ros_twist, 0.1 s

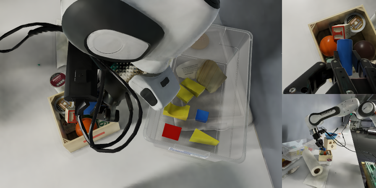R 577 2 96, -49 -1 -87, -1 100 -1, 28. Camera 659 -220 570, 4 46 -89, 100 -8 0

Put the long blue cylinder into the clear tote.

twist: {linear: {x: 0.003, y: 0.000, z: -0.004}, angular: {x: 0.00, y: 0.00, z: 0.00}}
gripper: {position: 0.000}
